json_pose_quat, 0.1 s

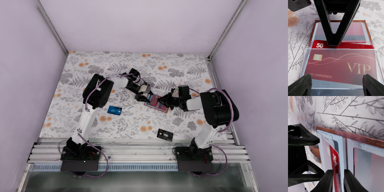R 327 -135 24, 37 73 -58, -28 -51 -82, 14. L 348 -71 22, -31 -85 -44, -94 34 0, 59. Camera -110 4 850, 49 -4 -87, 0 -100 4
{"right": {"position": [0.327, -0.135, 0.024], "rotation": [0.448, -0.861, 0.215, -0.103], "gripper": 0.014}, "left": {"position": [0.348, -0.071, 0.022], "rotation": [0.434, 0.484, -0.695, 0.306], "gripper": 0.059}}

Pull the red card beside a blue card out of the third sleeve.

{"right": {"position": [0.328, -0.136, 0.024], "rotation": [0.450, -0.860, 0.215, -0.104]}, "left": {"position": [0.347, -0.069, 0.014], "rotation": [0.425, 0.492, -0.701, 0.293], "gripper": 0.058}}
